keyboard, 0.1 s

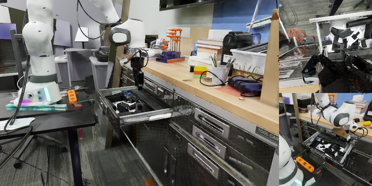R -6 311 1039, 3 100 4, -25 -3 97, 66. Camera 257, 0 31 95, 100 0 0

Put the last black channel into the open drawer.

> d17 r11 w7 e1 z17
